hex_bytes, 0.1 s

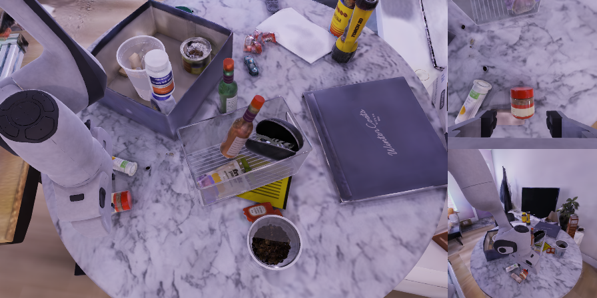R -234 578 198, 0 100 0, 15 0 -99, 55. Camera 670, 0 89 45, 100 0 0

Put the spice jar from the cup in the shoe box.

7FD7FE8767F97FB7C843F
